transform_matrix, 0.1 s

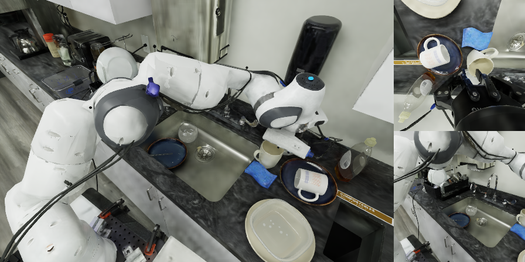R 651 -405 151, 25 -4 -97, 13 99 -1, 36. Camera 35 -391 744, 60 38 -70, 54 -84 0
matrix: -0.961 0.125 0.246 0.651 0.118 0.992 -0.042 -0.405 -0.249 -0.011 -0.968 0.151; gripper: 0.036

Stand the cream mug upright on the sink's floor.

matrix: -0.961 0.123 0.247 0.651 0.117 0.992 -0.041 -0.404 -0.250 -0.010 -0.968 0.148
